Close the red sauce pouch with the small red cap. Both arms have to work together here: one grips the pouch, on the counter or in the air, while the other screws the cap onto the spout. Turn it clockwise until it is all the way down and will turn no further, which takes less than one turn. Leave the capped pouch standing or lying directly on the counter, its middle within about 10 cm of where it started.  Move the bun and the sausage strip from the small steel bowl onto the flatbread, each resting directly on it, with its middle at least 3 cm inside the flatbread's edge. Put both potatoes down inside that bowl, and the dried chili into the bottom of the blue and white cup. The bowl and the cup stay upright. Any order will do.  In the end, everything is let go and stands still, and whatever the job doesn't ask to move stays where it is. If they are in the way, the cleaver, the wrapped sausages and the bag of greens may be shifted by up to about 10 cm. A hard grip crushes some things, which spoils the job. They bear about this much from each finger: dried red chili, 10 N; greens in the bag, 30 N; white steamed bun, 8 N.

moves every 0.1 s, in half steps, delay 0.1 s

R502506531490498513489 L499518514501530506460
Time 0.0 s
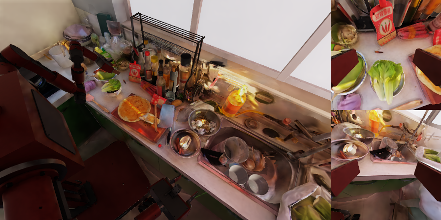C555 R527684278575540553564474428092e441695190 L413680461543583534562501421092e350691430

R506508566483496527488 L500538527502562511460
R507504598480492537500 L496544532502568511468
R509504616475490544500 L496544532500568510480
R511500623472492544500 L495542534499568512494
R510500622472492544500 L495542534500568513500
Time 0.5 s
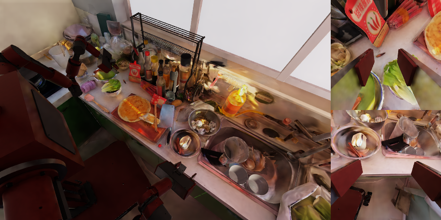C555 R528690301550576541577484438082e471698230 L412692470547588505501505400038e335686442

R508506620474490545500 L495544531502568511500
R509508619471492546500 L495542534502568511500
R513518607472492544500 L497542530500568513500
R519522599475492541500 L497542530500568513500
R517520575480494530500 L503542527502564511500
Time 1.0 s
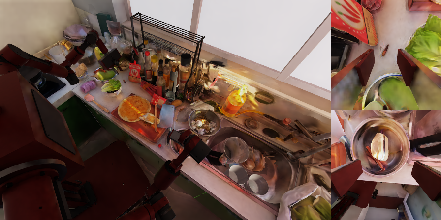C555 R530696330507598519584504446082e491680268 L411703479531593479438503421037e330673457

R515512554487496520500 L506542522502560511500
R510504527493498510500 L504522511501532506500
R504496508
R502494504
R502496504 L497502498
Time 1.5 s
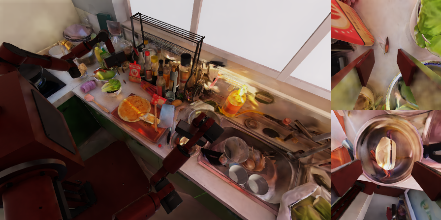C555 R532698336497599513585509448082e496671277 L412708482521594473420500440037e335665463

R503496502
R503496502
hold
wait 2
R500528507500500500495 L503526492500500500487
R500556513500498500495 L509550484500500500487
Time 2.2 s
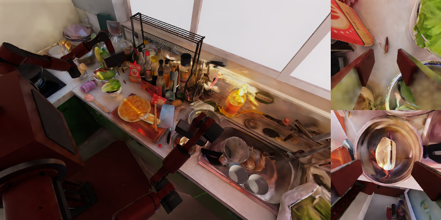C555 R532699337498599513585508448079e495672277 L412710482521594473420501440028e335667462

R498566513500496500500 L509554484
R498566513 L509550484
R498556509 L507540488
R498544506 L506534489
R498534506 L504528491
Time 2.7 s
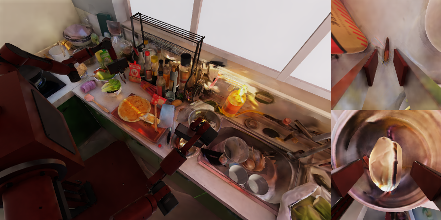C555 R532715340498599513586508450078e491676275 L415722478521594473420501440025e335671459

R498528503 L505522494
R499514502 L502512497
hold
hold
hold
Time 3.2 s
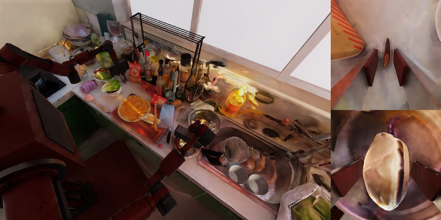C555 R532719341498599513586509450078e490678275 L415724477521594473420501440025e335673457

R500500500500498500495 L500500500500500500495
R500500500500498500495 L500500500500500500495
R500500500500500500495 L500500500500500500495
R500500500500500500495 L500500500500500500495
R500500500500500500495 L502502501500500500495
R500500500500500500495 L502502501500500500495
